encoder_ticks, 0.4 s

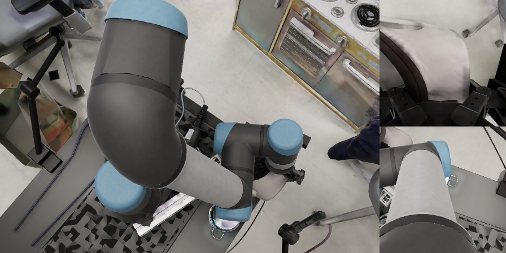R joints -172 -79 142 -162 -94 -67, 379 175 66, 18 -5 -98, 95 -26 18, 64. Camera 188 -81 1073, -8 30 -95, 96 27 0
96,1145,3659,208,978,1291,64

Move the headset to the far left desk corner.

96,1144,3659,211,978,1290,85
